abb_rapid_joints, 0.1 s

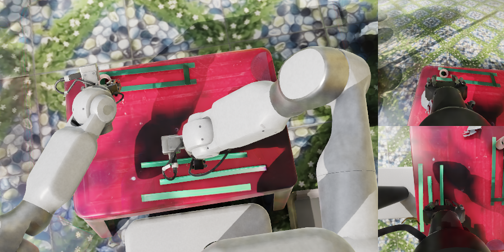R joints 29 85 -115 93 86 -32 1, 344 -11 17, 0 5 -100, 100 -2 0, 26. L joints 31 -58 17 -82 -85 37 -50, 588 217 47, 50 4 -86, 9 -100 1, 60. Camera 120 35 1357, 23 -3 -97, -14 -99 0
T_ROB_R: MoveAbsJ [29.3,85.0,-115.4,93.0,86.2,-31.8,0.7], vmax, fine, tool0;
T_ROB_R: g_MoveTo 25.7;
T_ROB_L: MoveAbsJ [31.4,-57.9,17.5,-81.7,-85.4,37.4,-49.8], vmax, fine, tool0;
T_ROB_L: g_MoveTo 60.4;

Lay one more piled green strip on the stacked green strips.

T_ROB_R: MoveAbsJ [28.9,85.2,-115.6,92.5,86.1,-31.7,0.6], vmax, fine, tool0;
T_ROB_R: g_MoveTo 27.0;
T_ROB_L: MoveAbsJ [29.3,-56.8,20.7,-81.0,-87.0,36.0,-49.6], vmax, fine, tool0;
